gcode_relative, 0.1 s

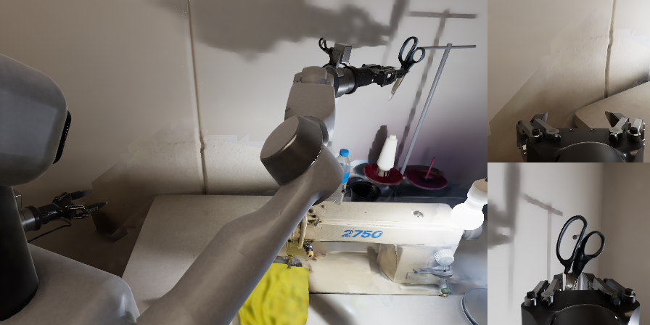R 838 -499 503, 68 -73 0, -73 -68 7, 29. L 417 316 133, 92 -28 -28, -28 -96 3, 88. Camera -107 -373 779, 77 28 -57, 34 -94 0

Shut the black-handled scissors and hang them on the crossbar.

T1 G91 G1 X3.1 Y-5.3 Z-0.2 A0.0 B0.0 C0.0 S0.0
